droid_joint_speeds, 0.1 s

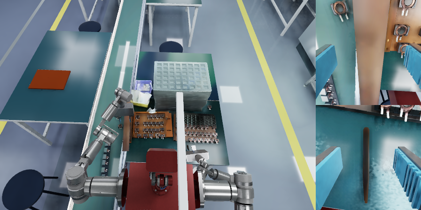R joints 112 -74 21 124 -2 -102 -119, 302 -221 75, 52 7 -85, 15 -99 1, 50. L joints -148 -97 124 -52 -31 111 -39, 482 259 162, -14 -2 -99, 10 -99 0, 67. Camera -107 18 1342, 53 1 -85, 3 -100 1

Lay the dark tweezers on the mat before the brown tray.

[0.00, 0.00, 0.00, -0.01, 0.00, 0.01, 0.00, 0.33, 0.00, 0.00, 0.00, 0.00, 0.00, 0.00, 0.00, 0.12]
